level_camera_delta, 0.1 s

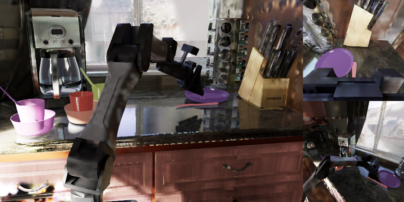R 180 243 978, 87 41 26, 27 4 -96, 38. Camera 298, 0 27 96, 100 0 0

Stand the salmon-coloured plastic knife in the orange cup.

R500506500499500500500
